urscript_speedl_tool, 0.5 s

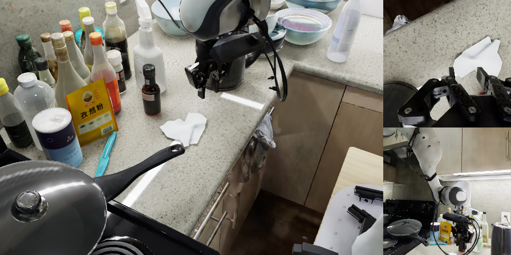R 44 551 740, -2 100 -1, -80 -2 -60, 42. Camera 669, 0 68 74, 100 0 0

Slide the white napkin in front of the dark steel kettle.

speedl(in_tool([-0.017, -0.005, 0.032, 0.03, 0.01, 0.05]), a=5)
rq_move(168)
